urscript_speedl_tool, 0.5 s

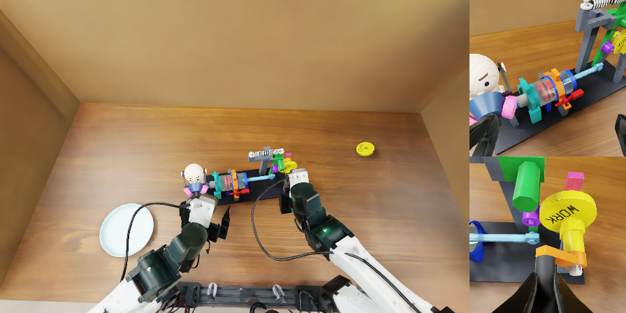R 173 735 294, -12 63 77, 99 1 14, 15. L -63 671 215, 33 42 85, 94 -2 -35, 92. Camera 895, 0 87 49, 100 0 0

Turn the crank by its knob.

speedl(in_tool([0.032, 0.027, -0.024, 0.03, 0.05, 0.02]), a=5) # right
rq_move(233) # right
speedl(in_tool([0.000, 0.000, 0.000, 0.00, 0.00, 0.00]), a=5) # left
rq_move(6) # left
